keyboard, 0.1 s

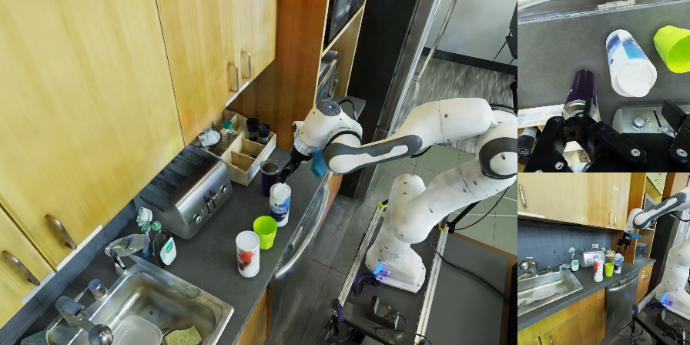R 103 909 878, -29 94 16, -58 -4 -82, 86. Camera 1282, 0 72 70, 100 0 0

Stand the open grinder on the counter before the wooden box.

> a6 f4 w29 i1 e2 j1 x18
